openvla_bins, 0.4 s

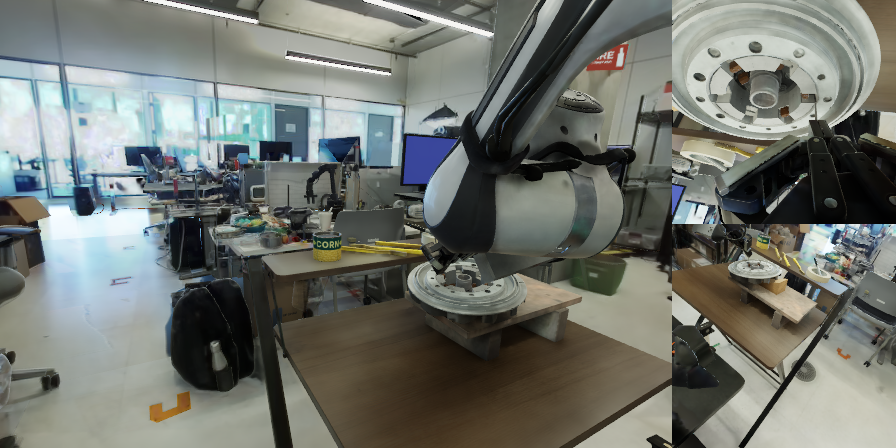R 191 78 601, -13 60 79, -92 23 -32, 3. Camera 358, 2 -98 -20

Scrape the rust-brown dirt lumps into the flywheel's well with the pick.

129 131 129 128 128 128 1
